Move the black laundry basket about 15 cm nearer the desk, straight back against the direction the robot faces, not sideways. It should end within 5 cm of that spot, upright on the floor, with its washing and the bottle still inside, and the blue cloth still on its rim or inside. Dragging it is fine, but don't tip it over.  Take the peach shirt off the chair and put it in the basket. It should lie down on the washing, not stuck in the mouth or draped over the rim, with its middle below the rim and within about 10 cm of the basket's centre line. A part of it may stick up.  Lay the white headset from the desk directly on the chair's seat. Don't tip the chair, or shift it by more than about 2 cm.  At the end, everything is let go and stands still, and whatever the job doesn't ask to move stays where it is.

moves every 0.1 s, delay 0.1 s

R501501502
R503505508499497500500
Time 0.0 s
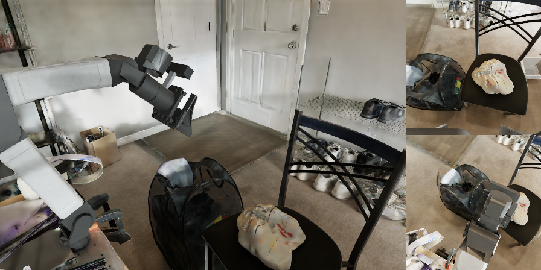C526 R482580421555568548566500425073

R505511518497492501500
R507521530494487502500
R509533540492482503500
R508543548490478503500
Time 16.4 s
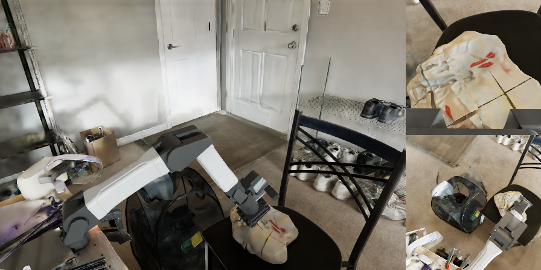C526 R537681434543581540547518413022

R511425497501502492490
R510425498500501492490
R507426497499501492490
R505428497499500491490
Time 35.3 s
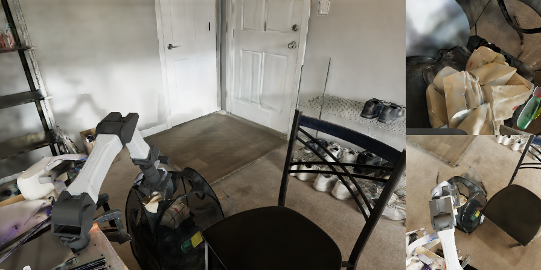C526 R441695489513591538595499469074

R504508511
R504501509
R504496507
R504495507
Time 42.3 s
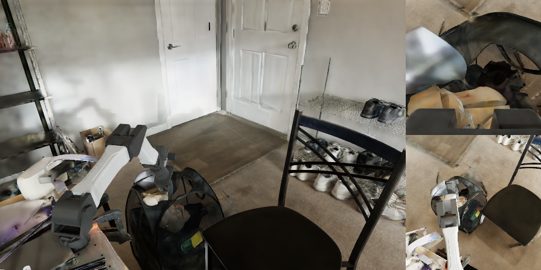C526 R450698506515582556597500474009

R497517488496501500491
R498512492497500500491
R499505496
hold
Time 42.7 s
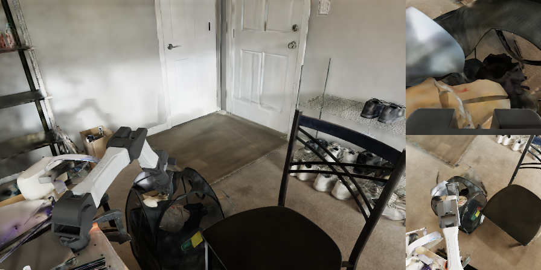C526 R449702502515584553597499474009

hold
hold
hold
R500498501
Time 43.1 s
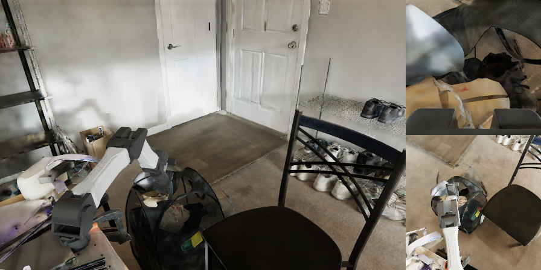C526 R450702502515584553597499474009

R500498501
R501498501
R500498502
R500498501
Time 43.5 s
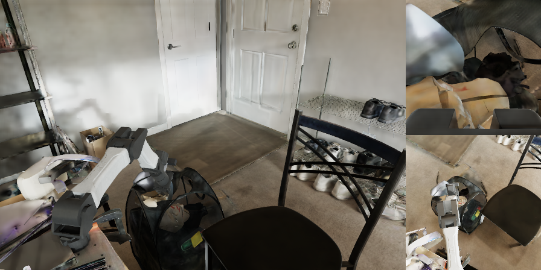C526 R450703502515584552597499474009

R500498502
R501498502
R501498502
R500498502
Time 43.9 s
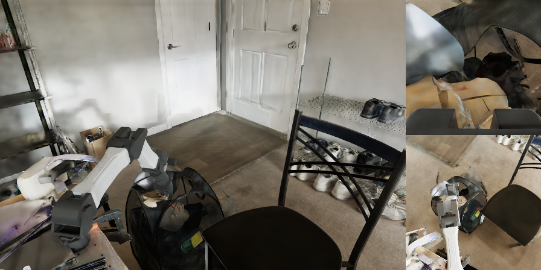C526 R449703502515584552597499474009

R500498502
R500498502
R500498502
R500498502
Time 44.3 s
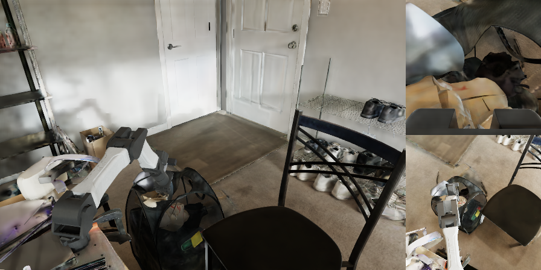C526 R449703502515584552597499474009

R501498502
R509496507502502500491
R516493512504504499491
R522490517506505499491
R529491519507507498491
R532494517506508498491
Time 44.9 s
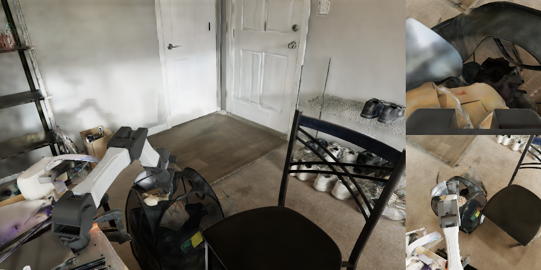C526 R453699506517581556596499472009

R533495516506508498491
R532495514505508498491
R531494514505508498491
R524496510504506498491
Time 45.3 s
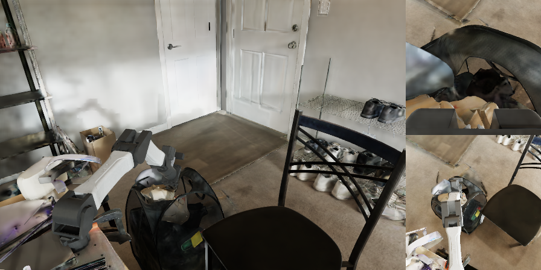C526 R461698511521578558594500466009

R517498505503505498491
R511501501502504499539
R509501501501503499539
R509502501501503499533
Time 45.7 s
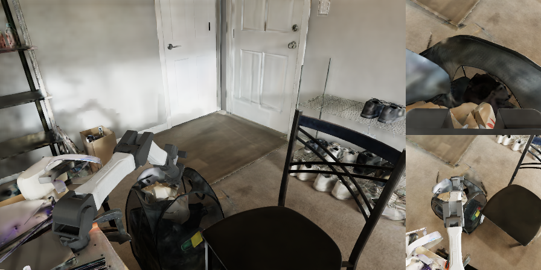C526 R463697512523577559593499464036

R508502501501502500512
R504502500
R500504499
R498503500
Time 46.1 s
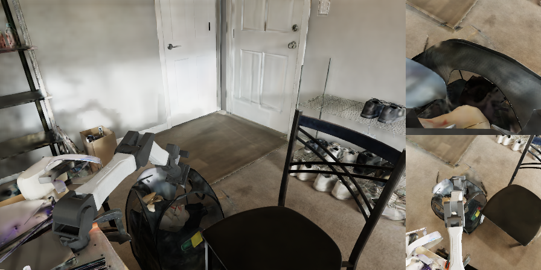C526 R466697512525577559593499462049

R496491496500500500507
R494478493501499500507
R492466487500499500513
R494448493501499500508
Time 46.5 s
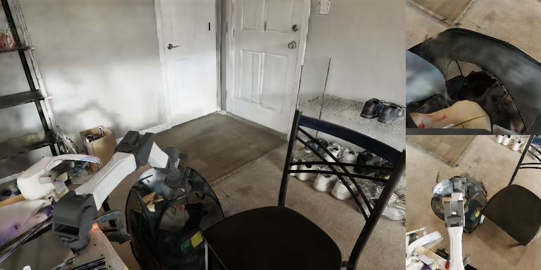C526 R464700506524579556593499462058

R497432504505499499512
R498425509507499498507
R498428508506499498508
R497436504504500499500
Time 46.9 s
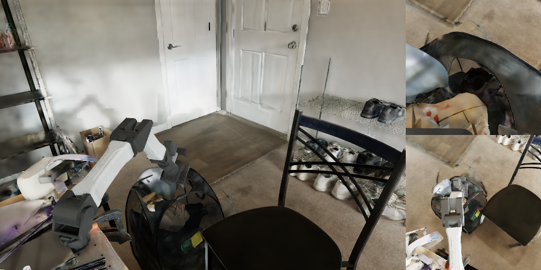C526 R463685505525578558592499462071

R497442501
R497445499
R498443501
R498440503503499499500
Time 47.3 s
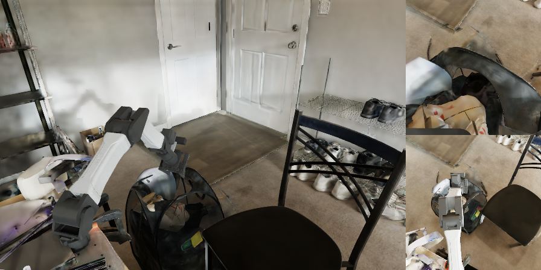C526 R463673505525578557592499461072

R498451504503499499500
R498464503503499499500
R497477500
R497483498
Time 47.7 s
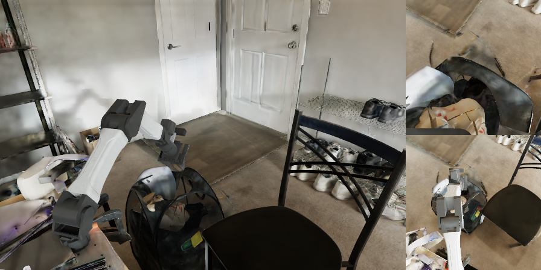C526 R464665506525577558592499461072

R497483498
R496483498
R497483500
R498484503
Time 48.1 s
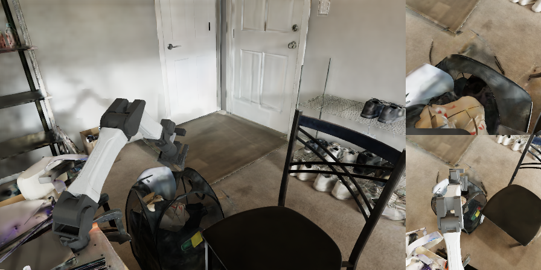C526 R463663505525578558592499461072

R498489503
R498497501
R497504498
R497506498
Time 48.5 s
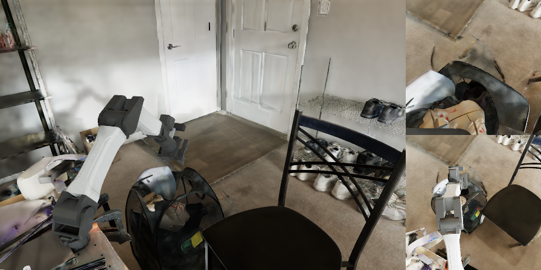C526 R464659506525576560592499462072

R498505498
R499503499
R500503499
R500503499
R500503499
R500503499
R500503499
R494500500
R477492501499499502500
R452480501497499503500
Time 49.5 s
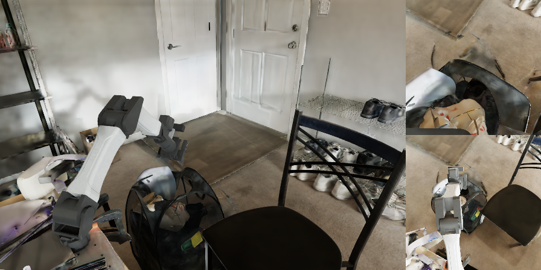C526 R462660505524577559593499462072

R424461500497499504500
R402437501500500504500
R388420494502501505500
R382412479502503505500
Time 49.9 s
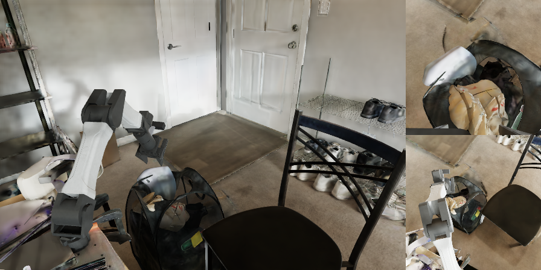C526 R430650500516585551595500469072

R381414458501505504500
R387418438501506503500
R397422422502506501500
R414424411503507500500
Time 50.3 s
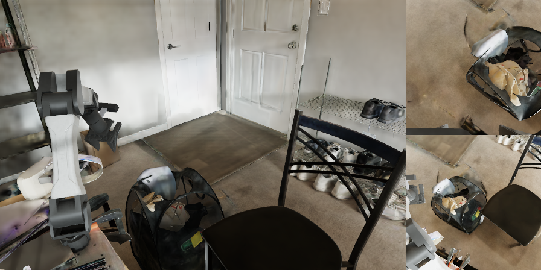C526 R388623478513588545597499475072

R433428406505507500500
R453434406507507500500
R471442411509507500500
R486451421510507500500
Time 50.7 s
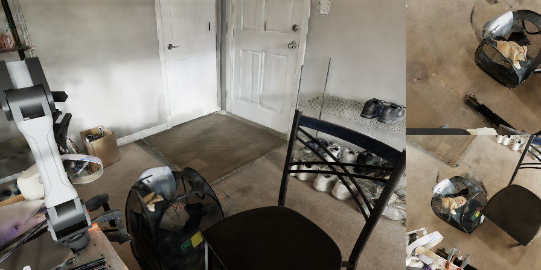C526 R367600441515588545598495479072

R497460434510506501500
R504469449509506502500
R507477465508505502500
R506485481507505502500
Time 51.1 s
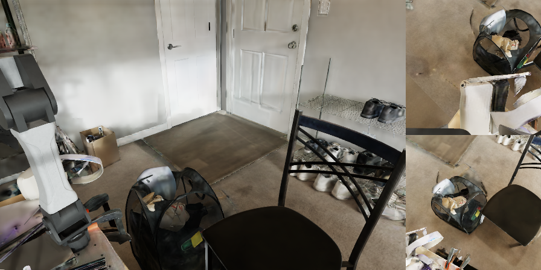C526 R367588419515585551598495479072

R504493494505505501500
R502497501504504500500
R502499503503503500500
R501499502502502500500
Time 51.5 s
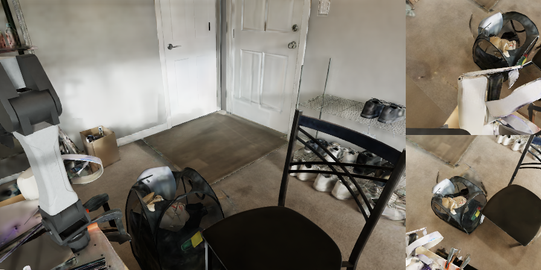C526 R368587417515583553597497477072

R501499502
R501499502
R501499502
hold
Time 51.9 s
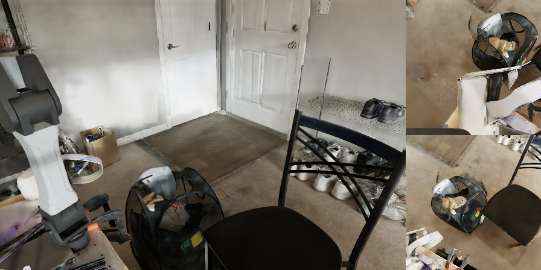C526 R368587417516583554597497475072

hold
hold
hold
R499512506500501500500
R499522511
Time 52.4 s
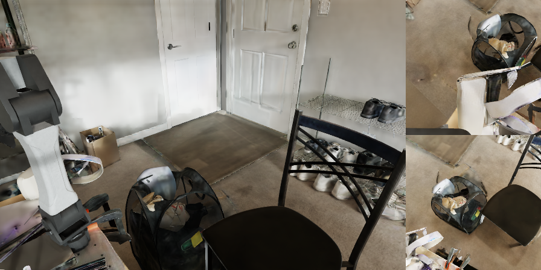C526 R368587418516582555597498475072

R500522509
R503521508498501498500
R502521508
R502522508
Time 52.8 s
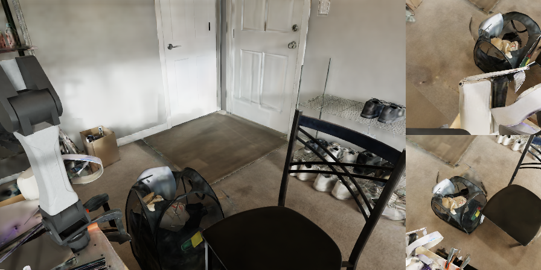C526 R367594420515582556596500473072

R502520506498500497500
R501518504497500497500
R501517503497500497500
R501517502497500497500
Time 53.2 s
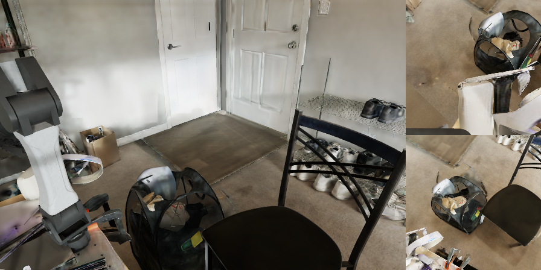C526 R367597421516582556596500472072

R501518502497499497500
R501518502497499497500
R501517502497499497500
R502514502497499497500
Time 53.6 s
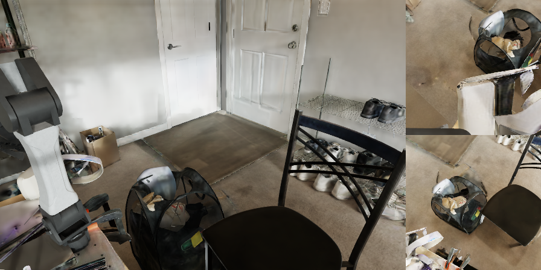C526 R367601422516582556596500472072

R501511502497499497500
R501509501497500497500
R501508501497500498500
R501508501497500498500
R501508501497500498500
R500507501498499498500
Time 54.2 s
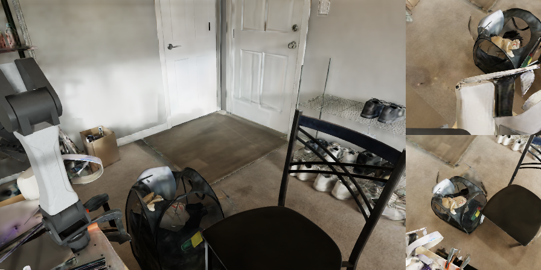C526 R368602422517582555596499472072

R499505500
R499502500
hold
hold
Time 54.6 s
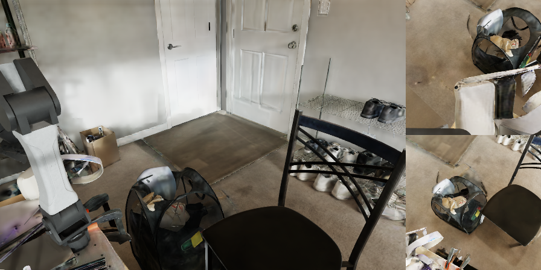C526 R368603422517582554596497473072

hold
hold
R500503500
R500505500500499500500
R500507499
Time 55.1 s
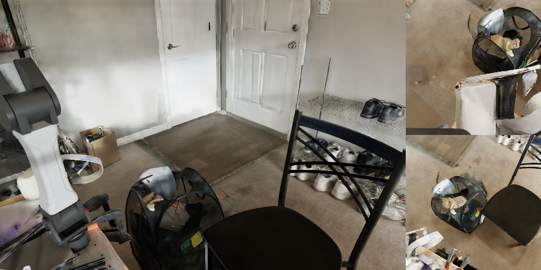C526 R367604422517582554596498473072

R500508499
R500509500
R500510499
R500511499
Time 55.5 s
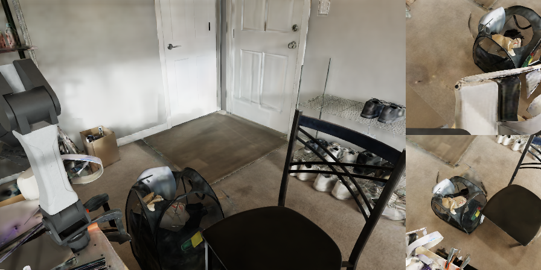C526 R367607422516582554597498474072

R500511499
R500512499
R500513499
R501514499
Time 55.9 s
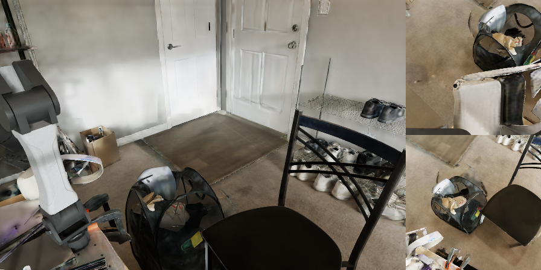C526 R367611422516582554597498474072

R501514499
R501512499
R501511499
R500507499
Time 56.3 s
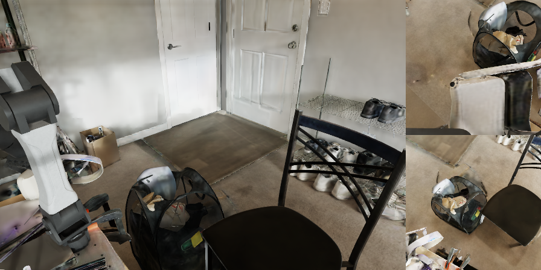C526 R367616422516582554597498474072

R500503499
R500500499500500500460
R499499500500500500460
R499499499500500500460
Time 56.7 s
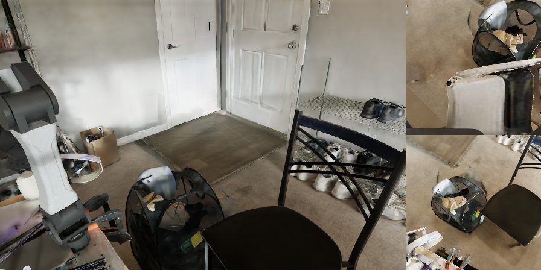C526 R367617422517582554597497474062

R500499499500500500460
R500499500500500500460
R500490500
R500481500
